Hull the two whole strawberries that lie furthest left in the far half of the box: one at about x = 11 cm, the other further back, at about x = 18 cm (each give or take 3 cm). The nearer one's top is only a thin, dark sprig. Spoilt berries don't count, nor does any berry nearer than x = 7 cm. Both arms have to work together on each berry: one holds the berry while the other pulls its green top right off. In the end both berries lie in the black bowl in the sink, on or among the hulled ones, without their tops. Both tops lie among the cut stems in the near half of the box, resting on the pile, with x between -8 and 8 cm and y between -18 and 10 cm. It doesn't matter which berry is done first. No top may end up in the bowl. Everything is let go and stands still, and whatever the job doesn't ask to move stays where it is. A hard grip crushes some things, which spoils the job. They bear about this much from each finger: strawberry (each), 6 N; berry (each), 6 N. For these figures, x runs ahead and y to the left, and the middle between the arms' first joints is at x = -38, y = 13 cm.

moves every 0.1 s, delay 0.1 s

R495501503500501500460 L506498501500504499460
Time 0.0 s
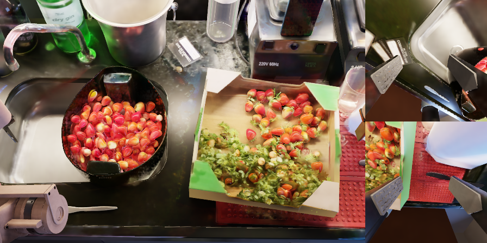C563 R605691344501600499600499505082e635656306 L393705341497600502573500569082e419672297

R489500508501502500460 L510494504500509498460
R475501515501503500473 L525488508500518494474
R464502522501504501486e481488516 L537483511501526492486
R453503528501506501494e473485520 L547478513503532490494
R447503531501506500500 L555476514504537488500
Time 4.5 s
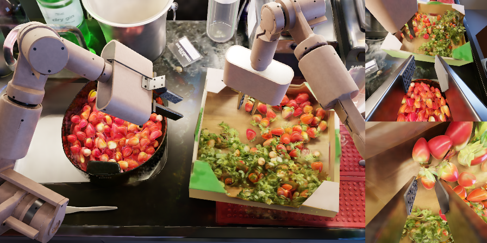C563 R540720377500600499587499451030e577643318 L497687358570571500500499400034e419666303

hold
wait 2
R499500499
hold
R500500499500500500482 Le484498505
R500499499500500500482 Le480497506
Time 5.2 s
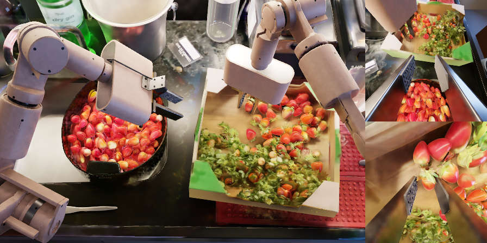C563 R540720377500600499587499451030e577642318 L497687358570571500500499400034e419666303

R500500499500500500492 L498501500
hold
Le484496505
Le480495507
R500494500
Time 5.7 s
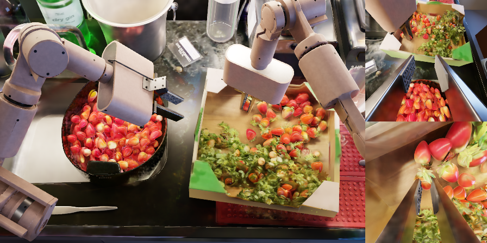C563 R540720377500600500587500451013e577643318 L497688358570571499500499400034e413665305

R500488500
R499478499501493503500
R499470498501486506500 Le485495505
R499478495503473510500 Le484494505
R498486493506462514500 L498501501
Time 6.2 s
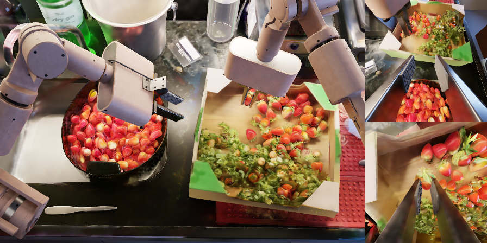C563 R539710376493600501594506468013e582644319 L497688358570571499500499400034e409664306

R500493492509460516500
R501496491510460516500
R501498491513462514500
R500497492515462515500 Le489495504
R500498491517463515500 L506501501e494493505
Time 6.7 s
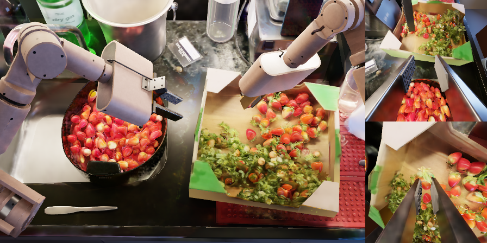C563 R537706371464593502584531545013e601656315 L497688358570571499500499400034e408663307

R500498491519465515500 L511502504500501500500
R499498491522466514500 L527502506500502499500
R499497491524467514500 L539503509500502499500
R500498492522472512500 L550503511500503500500
R500499493519478510500 L556503513500503500500e539462514
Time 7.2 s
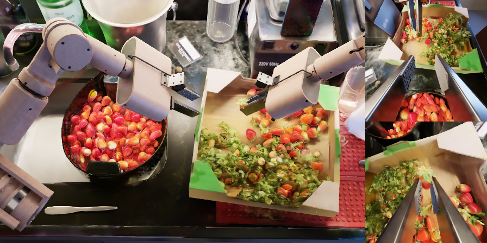C563 R536704367438578503526517595013e615665307 L509689362571571498498499400034e413657310

R500499495513486507500 L549507509e532466511
R501500497508492505500 L539509506500501500500
R500500498504496502500 L525510502
L516509500
L506505501e500493503
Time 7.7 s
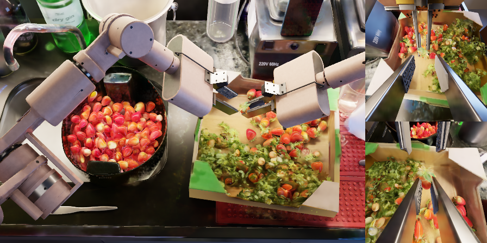C563 R535703365430571503505501600013e620669303 L528694365570571495494499400034e428645313

L501501501e496494504
L498500502
L499500502
hold
hold
hold
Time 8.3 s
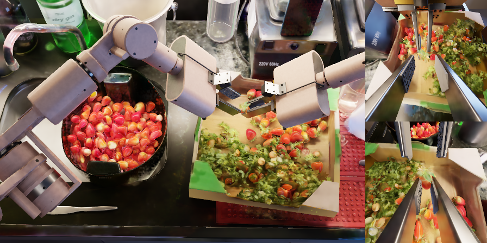C563 R535703365430571503505501600013e620669303 L530695365570571495494499400034e429644314

hold
hold
L503506499
L506511499
L509512498
L510511498
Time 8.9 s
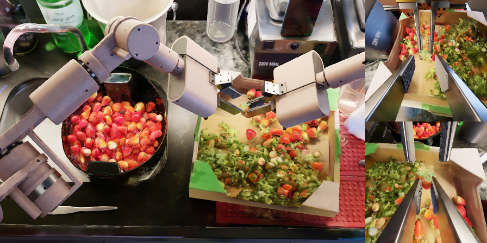C563 R535703365430571503505501600013e620669303 L531696366571571496495500400034e429644314

L506506499500501500475e501490504
L502501499500500500475e495490506
L499500501500500500490
L499501501
hold
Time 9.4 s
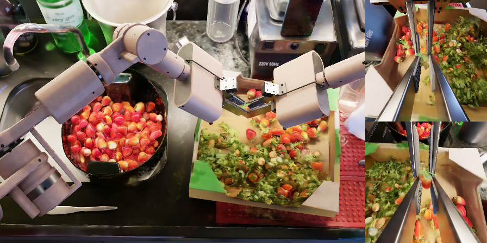C563 R535703365430571503505501600013e620669303 L533699364571571495494499400013e430642315

hold
L496496501500500500506e491495505
L491492501e486495506
L488491502
L489490502
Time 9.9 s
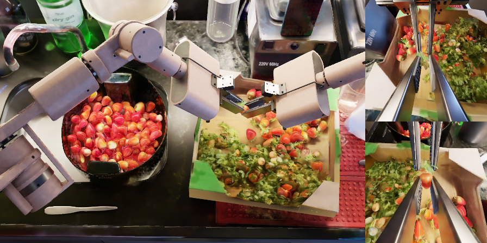C563 R535703365430571503505501600013e620669303 L531698365571571495494499400013e427640316

L493494501
L498499501
hold
hold
L500502493
L499504486500499501500
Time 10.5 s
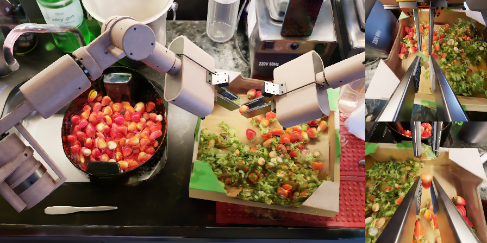C563 R535703365430571503505501600013e620669303 L529695365571571496494499400013e423641316

L498510469500499502500
L498516456500499503500
L497521454501499504500
L497522457501499504500e497543478
L500525468501499503500e507543474
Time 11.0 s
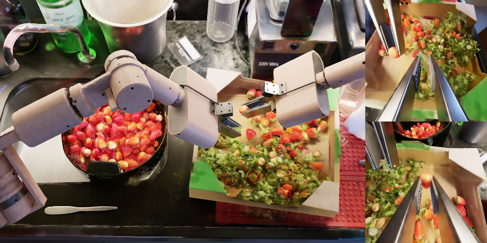C563 R535703365430571503505501600013e620669303 L529701348567574498498500400013e416653313

L504528475500498502500
L503525485
L502520491500500501500e510518485
L501510496e509512489
L502503497
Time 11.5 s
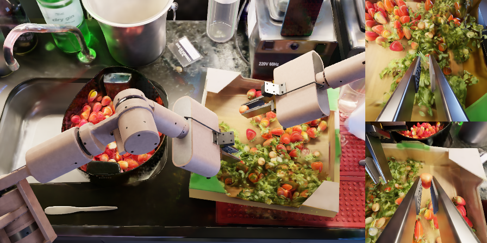C563 R535703365430571503505501600013e620669303 L530712339564576501500501400013e418667304

hold
hold
hold
L500500500500500500514
L500500500500500500512
hold
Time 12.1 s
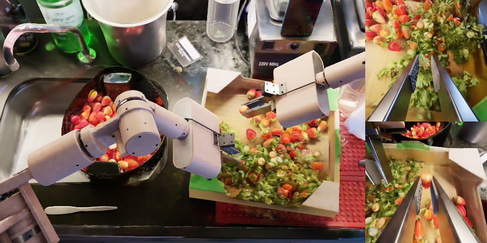C563 R535703365430571503505501600013e620669303 L530712339565576500500500400023e419668303

Le506504495
L497495500e505504495
L495489499
L486477501
L478468502500501500500
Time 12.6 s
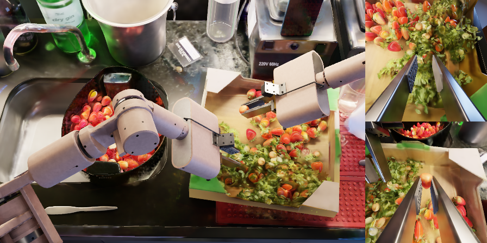C563 R535703365430571503505501600013e620669303 L528710338564576499500499400025e418668302

L465464508500501500508
L455465513500501500508
R494498500 L447469517
R488495500 L444473516501501499500e464493505
R471489499500501498500 L440480515e462497500
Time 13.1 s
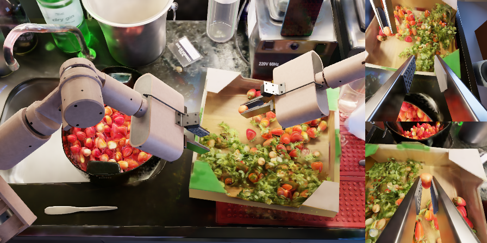C563 R535703365429571503506501600013e620669303 L511694341565576498498498400032e406663307

R458484498500502497500 L439485513
R444482497501501497500 L438489512500500500500
R436484497500501497500 L436493512500501500500
R431488498500500497500 L436494511
R432493498501501497500 L437494511500500500500
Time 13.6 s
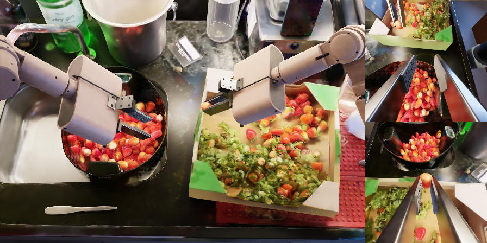C563 R509696364434575505510502600013e602665309 L477686346566575496496499400032e384661305

R432502497501501497500 L445496509e473497490
R433510497500501497500 L452497508499500500500e480498491
R438519497500501497500 L469498505
R442526495500501497500 L480498504
R455526495 L490499502
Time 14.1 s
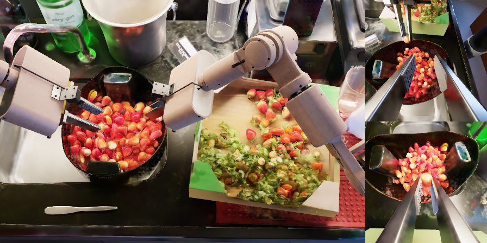C563 R477702363439579508514501599013e577658310 L454683349566575495495499400032e371658301

R467522496500500499500 L497501501
R479523497 L499501500
R486524497
R492522499e496498499
R496518499e499498501
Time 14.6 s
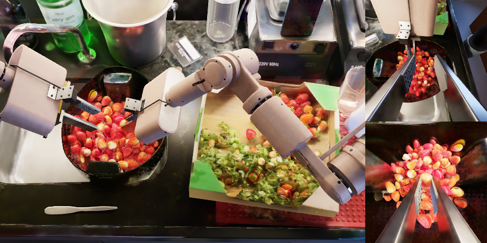C563 R464715361440580508514500599013e564656306 L453683349566575495494498400032e370658300

R499509500
R499502500
R500500499
hold
hold
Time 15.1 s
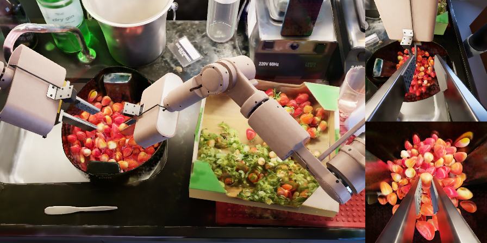C563 R463718361440580508514501599013e564656306 L452683349566575495494499400032e370658300

hold
hold
R500500500500501500519
R500500500500501500519
R500501500500500500507
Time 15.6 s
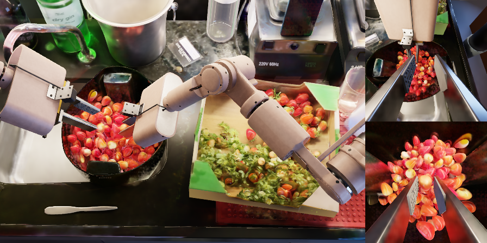C563 R463718361440580508515500599028e564656306 L452683349566575495494499400032e370658300

hold
R502494500
R503487500
R508473501499502499500e512491510
R513462501497503499500e516487514
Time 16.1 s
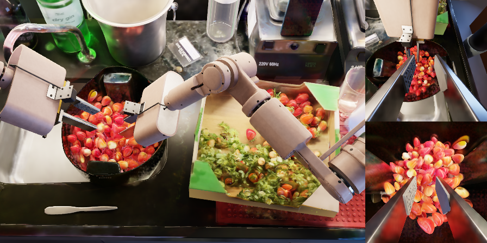C563 R464714360440580508516501599032e566655307 L452683349566575495494499400032e370658300

R524462502488517498500
R533468502478532497500
R535478502476535497500
R534484502477536497500
R534488501477538496500
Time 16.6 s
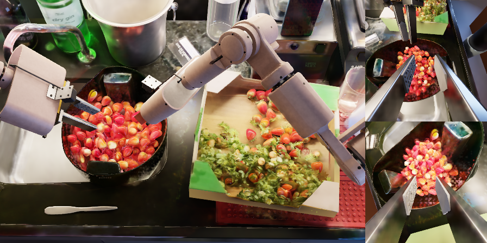C563 R478699361448585507559529575032e572650313 L452683349566575495494499400032e370658300

R534490501478539496500
R533493500480539496500e510494506
R535495500480539496500e510494506
R536497500482539495500
R536500500482541495500
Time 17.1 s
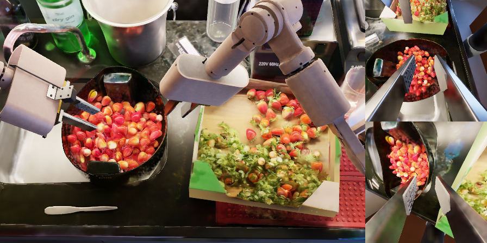C563 R496695361461592505592539499032e576648315 L452683349566575495494499400032e370658300

R536502498484541495500
R535503497485542495500
R535504497486542495505 L505500501
R535504497487542495505 L511500502e503499502
R535505496489543494500 L524500504501499499500
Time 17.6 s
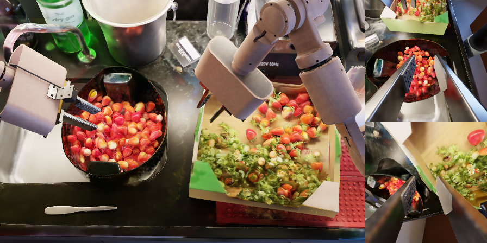C563 R515696360475597503562519424035e578651315 L453683349566575495494499400032e371658301

R535505495490543494500 L534501505
R534505495491543494500e506507498 L546501506500499498500
R534506495492543494500e506507498 L555501508500499497500
R534507496493543493500 L558501509500499497500
R532509495494544493500 L559501508500498498500
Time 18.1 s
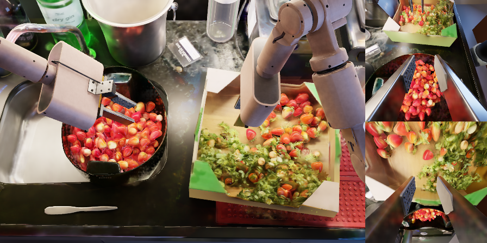C563 R533698359489599502484500401036e579655313 L474684354569573498497499400032e383659305

R521513496496539494500 L551500507e543503506
R511517498498533495500 L542499505501500498500e538502504
R503515498499522496500 L530499503
R500511499499513498500 L519500502
R499505500500506499500e487504494 L509500501
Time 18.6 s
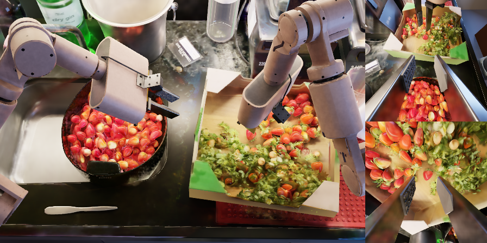C563 R542704358499600500431500427036e576659310 L495684358571571499499500400032e400659309

Re490503495 L502500500
R498501499 L501500500
hold
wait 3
R499504499499505500500
R498509499499510500500
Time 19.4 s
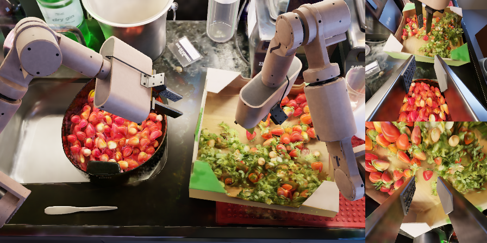C563 R541706358500600500428500431036e573660308 L497684358571571499499500400032e401659309

R496517499500515500500
R494522498500518500500e476512482
R495522497499512500500e474511481
R495520496499505501500
R498517499
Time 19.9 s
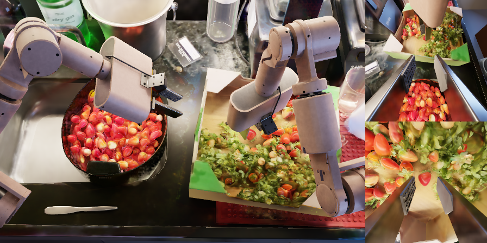C563 R540714357500600500414500450036e566664302 L497684358571571499499500400032e401659309

R500515499
R501508500e491503493
R500503499e490500495
R498501498
R499500500
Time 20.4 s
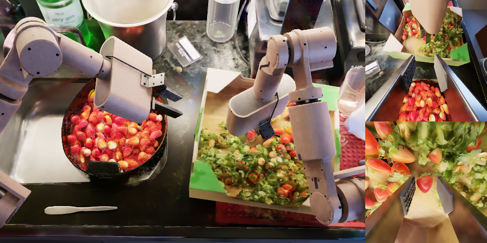C563 R540719357500600499413500450036e564666299 L497684358571571499499500400032e401659309

hold
hold
R500500500500500500480
R500500500500500500480
R500500500500500500492
Re492499497
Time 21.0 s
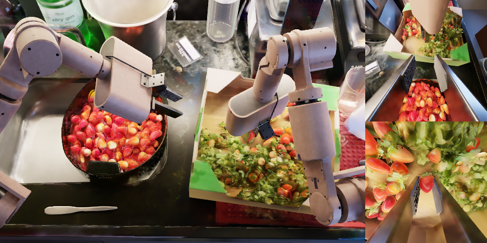C563 R539719357500600499413500450019e564666299 L497684358571571499499500400032e401659309

Re491499496
hold
R501493500
R501486500
R500479502501490502500
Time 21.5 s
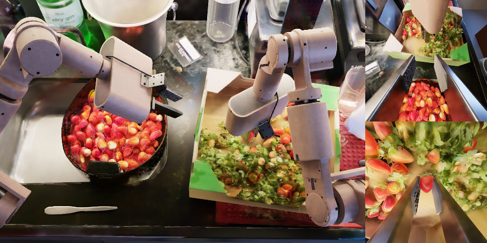C563 R539718357500600499413499450019e562666299 L497684358571571499499500400032e401659309

R500474502501479504500
R500481504503466506500
R500488505504456508500
R502494505506455508500
R502496505507456508500e535504509 Le495498501
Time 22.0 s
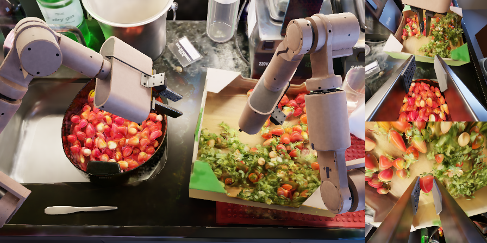C563 R538709358489599500456495410019e570664304 L497684358571571499499500400032e401659309

R501496505509455508500e537504508 Le495497501
R502496506511455508500
R502497506512456508500
R501497507513457508500
R500497507516457508500
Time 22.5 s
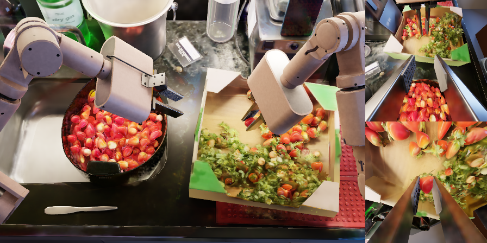C563 R538707359472596500541512410019e587666308 L497684358571571499499500400032e401658309

R501498507517458507500
R501499507519458507500
R500498507520458508500
R501498507521459507500
R501498507522460507500
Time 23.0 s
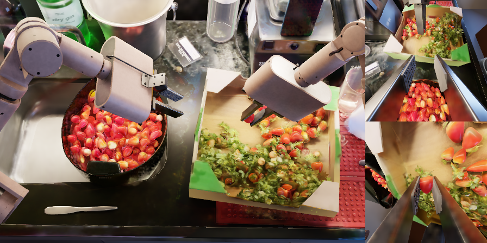C563 R537705361456590501587543477019e602667308 L497684358571571499499500400032e401658310

R500498507524461507500
R499498508526462507500
R500498508527462507500 L505501502
R500498507528463507500 L511503503
R500498507530464506500 L526506507
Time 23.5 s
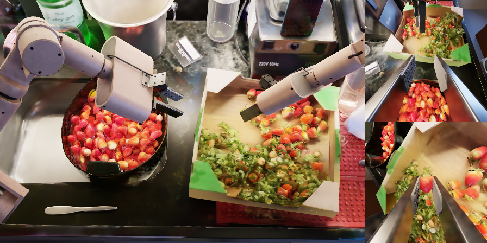C563 R536704363442581502564545562019e613667306 L498685358571571499499500400032e402657310

R500499507531465506500 L537509510499502500500
R499499507528470505500 L547511512
R499499506525475505500 L554512513499502500500
R499499505517483503500 L546513508
R500500505511491502500 L538513505500502500500e530475505
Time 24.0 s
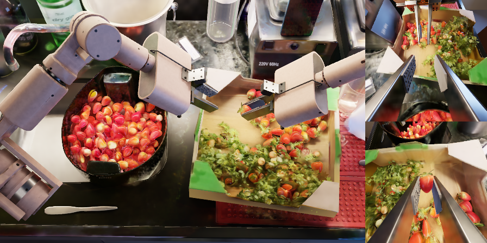C563 R536703364431572502512508599019e620669303 L519691365570571496496498400032e419650313

R500499505506496501500 L525513501e516482504
R500500503 L514509500
R499499504 L506505500
R499499504 L503502499
R499499503
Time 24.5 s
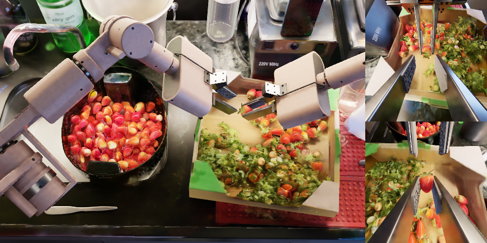C563 R536703364430571502506503600019e620669303 L528696366570571496495499400032e427644314

R499500503
R499500503
hold
hold
hold
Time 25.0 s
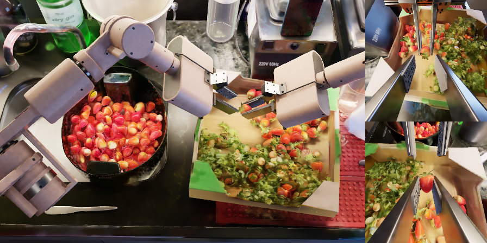C563 R536703365430571503506502600019e620669303 L528696366570571496495499400032e427644314

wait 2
L504505499
L508510498
L511511497
L511511498
L507506499500500500476e500493503
L502501499500500500476e495492505
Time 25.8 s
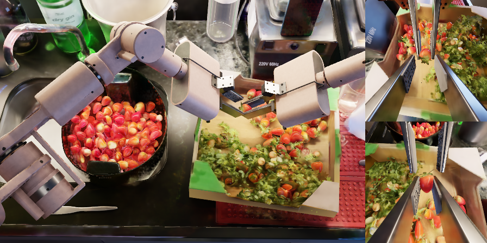C563 R536703365430571503506502600018e620669303 L533700365570571496495499400025e431643314

L498501501500500500491
hold
hold
hold
L496496500500500500506
L491492501e486496506
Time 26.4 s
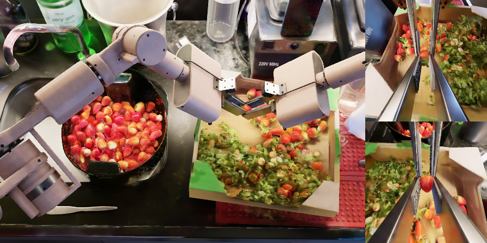C563 R536703365430571503505502600018e620669303 L533700365571570496495499400012e429642315

L489490502e484496506
L489490502
L493494502
L497499501
hold
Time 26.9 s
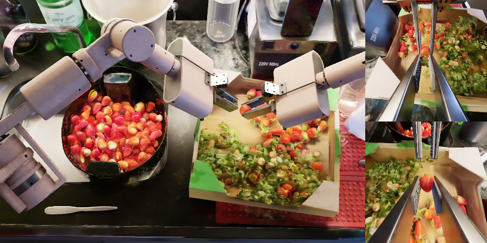C563 R536703365430571503505501600018e620669303 L528697366571571496495499400012e424641316

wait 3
L502502494
L504504487500499501500
L510508470500499503500
L514513456501499504500
L514517453502500503500e501536483
